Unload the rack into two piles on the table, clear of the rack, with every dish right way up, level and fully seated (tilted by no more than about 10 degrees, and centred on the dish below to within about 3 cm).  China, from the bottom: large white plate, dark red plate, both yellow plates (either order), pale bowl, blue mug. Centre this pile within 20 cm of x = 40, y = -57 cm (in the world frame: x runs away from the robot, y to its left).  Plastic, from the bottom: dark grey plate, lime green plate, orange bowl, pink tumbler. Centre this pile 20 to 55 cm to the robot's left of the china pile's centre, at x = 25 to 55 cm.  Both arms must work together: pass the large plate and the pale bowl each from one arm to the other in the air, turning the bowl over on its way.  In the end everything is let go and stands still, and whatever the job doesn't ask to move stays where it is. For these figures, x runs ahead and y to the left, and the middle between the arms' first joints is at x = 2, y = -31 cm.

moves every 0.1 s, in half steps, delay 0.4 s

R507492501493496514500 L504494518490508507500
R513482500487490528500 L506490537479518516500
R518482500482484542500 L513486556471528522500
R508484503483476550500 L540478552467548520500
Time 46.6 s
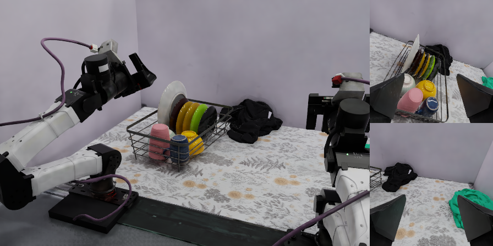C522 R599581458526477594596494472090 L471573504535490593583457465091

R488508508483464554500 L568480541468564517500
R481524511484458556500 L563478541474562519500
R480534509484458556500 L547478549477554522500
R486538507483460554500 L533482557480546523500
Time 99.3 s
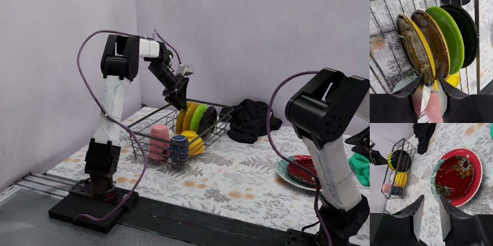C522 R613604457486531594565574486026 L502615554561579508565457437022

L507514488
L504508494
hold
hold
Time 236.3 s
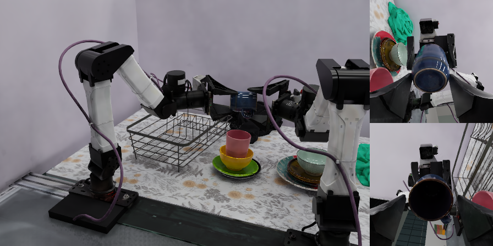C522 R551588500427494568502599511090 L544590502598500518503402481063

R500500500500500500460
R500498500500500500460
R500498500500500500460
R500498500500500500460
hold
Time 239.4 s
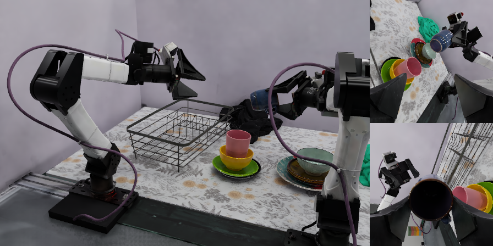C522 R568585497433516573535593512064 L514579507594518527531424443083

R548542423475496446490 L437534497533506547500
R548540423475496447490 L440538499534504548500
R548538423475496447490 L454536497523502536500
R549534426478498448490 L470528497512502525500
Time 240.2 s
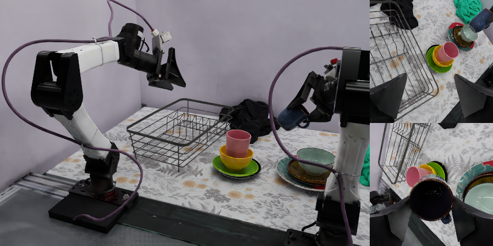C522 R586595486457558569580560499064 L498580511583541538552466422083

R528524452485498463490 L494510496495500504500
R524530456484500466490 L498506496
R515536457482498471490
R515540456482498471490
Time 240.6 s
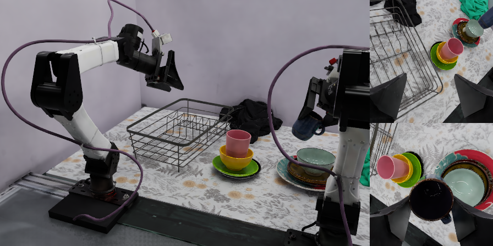C522 R594599480477572566593536494064 L496582511581544538553469421083

R508534461484498481490
R505534464484498485490
R501534469486498489490
R499538470486498489490
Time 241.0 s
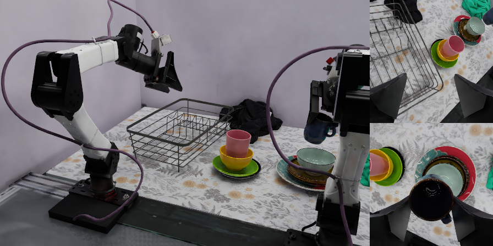C522 R600600477493576564598516492064 L495582510581545538554469422083

R500538471489498490490
R502532475490498489490
R501526479493498490490
R498520486495496494490
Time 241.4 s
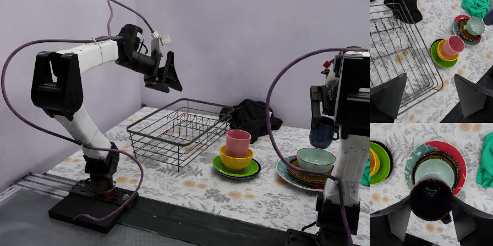C522 R602603474501579561599506491064 L495582510581545538554469422083

R496516486496496497490
R495514489
R492514488
R492514488
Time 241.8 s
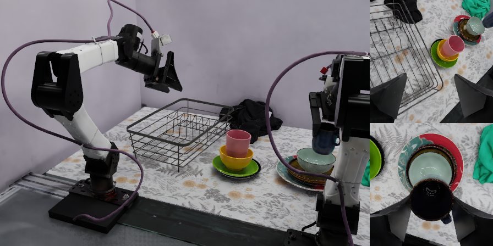C522 R603606472506581559600500490064 L495582510581545538554469422083

R491514486495496503490
R492512488
R493508490
R492506493
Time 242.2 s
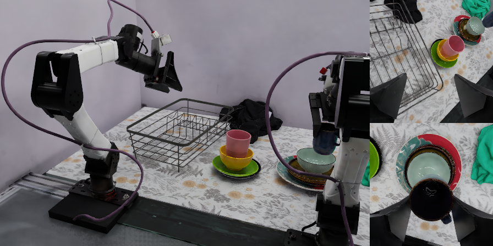C522 R604606472507580559600499490064 L495582510581545538554469422083

R492506493
R493504494
R493504494
R494502496
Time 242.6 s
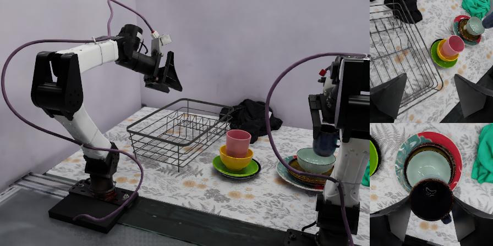C522 R604607471507581558600498491064 L495582510581545538554469422083

R496502497
hold
hold
hold
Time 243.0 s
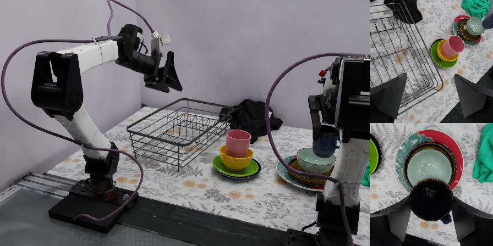C522 R603608471506581558600499492064 L495582510581545538554469422083

hold
R498512525
R496524548
R498524547
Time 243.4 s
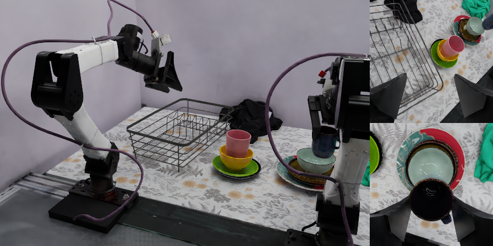C522 R603608470505582557600500492064 L495582510581545538554469421083

R504536551
R512534545505508497490
R513534542507510497490
R512538534505510497490
R514534529505510497490
R515528524507508497490
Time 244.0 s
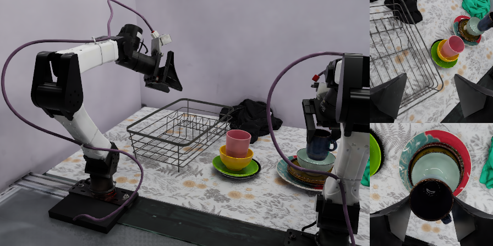C522 R600612474502583556600501496064 L495582510581545538554469421083

R515524522505508496490
R514520520505508496490
R514520520505508496490
R513522518505508496490
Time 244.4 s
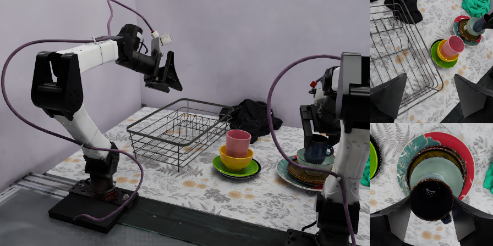C522 R600618477502583556600501495064 L495582510581545538554469421083

R512522516503508496490
R512516516503508496490
R513508518504508498490
R514506516504508498490
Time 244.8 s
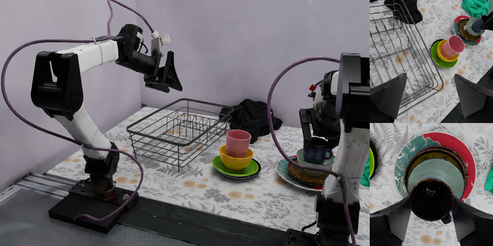C522 R600621477502582557600500495064 L495582510581545538554469421083

R513506514504508498490
R513506514501508497490
R512506512501508497490
R511504510501506497490
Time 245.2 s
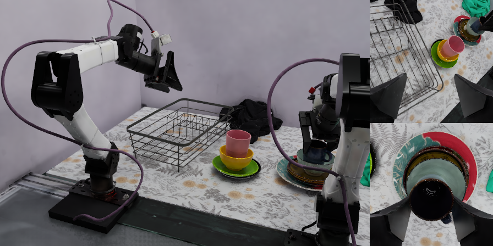C522 R600622478503582557600500495064 L495582510581545538554469421083

R509500509
R505496506
R504498505
hold
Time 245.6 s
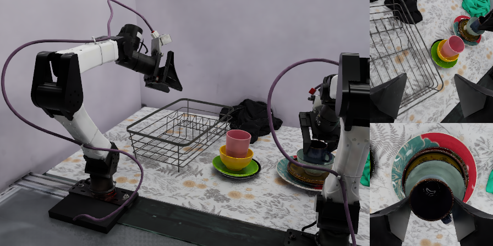C522 R601623478504582557600500494064 L495582510581545538554469421083

hold
hold
hold
hold
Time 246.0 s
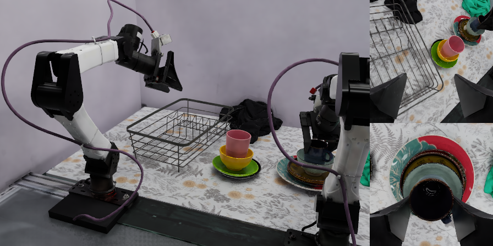C522 R602623479506581558600499492064 L495582510581545538554469421083

R500498500500500500525
R500498500500500500525
R499468487503500501523
R501440473
R505408454509498500500
R508388437516494501500
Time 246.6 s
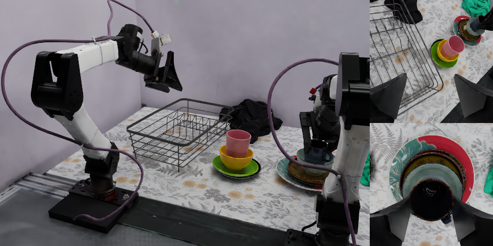C522 R602623480506581558600499492075 L495582510581545538554469421083

R510392418522492501500
R508402408523486502500
R505424407526482503500
R502438409530478503500
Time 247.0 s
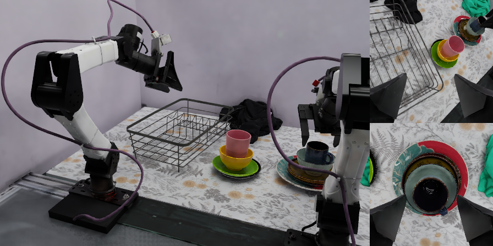C522 R603614479507578562600498491088 L495582510581545538554469421083

R488468437520478504500
R472496464507476506500
R459524488495476509500
R464532493492482511500
